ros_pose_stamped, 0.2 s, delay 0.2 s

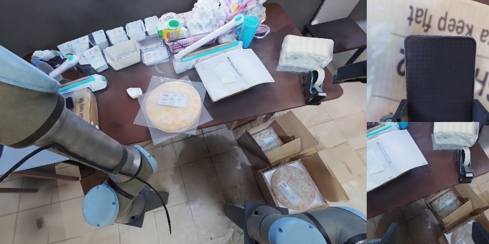R 368 -339 427, 47 -1 -88, -1 -100 0, 87. L 340 704 124, -7 2 -100, -75 -66 4, 76. Camera 80 -10 760, 39 14 -91, 15 -98 -8
right_pose: {position: {x: 0.3680, y: -0.3389, z: 0.4266}, orientation: {x: 0.970, y: -0.006, z: 0.243, w: 0.003}}
right_gripper: {position: 0.0874}
left_pose: {position: {x: 0.3405, y: 0.7041, z: 0.1243}, orientation: {x: 0.910, y: -0.414, z: -0.036, w: 0.004}}
left_gripper: {position: 0.0755}

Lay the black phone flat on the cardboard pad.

right_pose: {position: {x: 0.3680, y: -0.3389, z: 0.4266}, orientation: {x: 0.970, y: -0.006, z: 0.243, w: 0.004}}
right_gripper: {position: 0.0876}
left_pose: {position: {x: 0.3400, y: 0.7042, z: 0.1021}, orientation: {x: 0.910, y: -0.414, z: -0.036, w: 0.004}}
left_gripper: {position: 0.0562}
